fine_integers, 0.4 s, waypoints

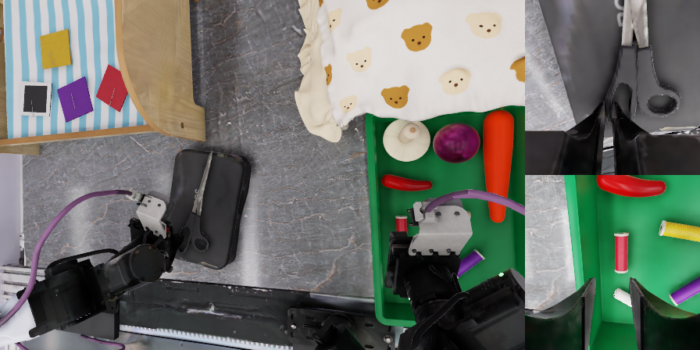R 183 -415 100, 53 14 -84, 5 -99 -13, 36. L 166 23 64, 39 -11 -91, -28 -96 -1, 7. Camera 301 -349 675, -1 29 -96, 1 -96 -29
18306,-41483,9962,-28868,-232,-8261,3634,16649,2256,6369,29932,-4243,6392,714

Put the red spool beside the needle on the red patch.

18297,-41474,9960,-28865,-229,-8255,3658,16650,2256,6369,29926,-4246,6370,2232
